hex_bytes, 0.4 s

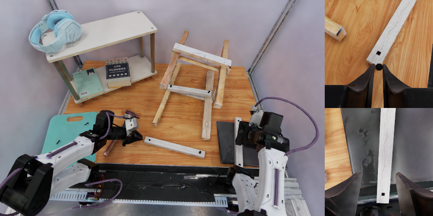R 380 719 324, 12 82 55, 98 0 -20, 55. L -81 767 360, 90 39 20, 22 -1 -98, 8. Camera 846, 2 82 57, 100 -3 0

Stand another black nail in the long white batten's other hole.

8008008008008008006738477EC8E180A82A852FFF
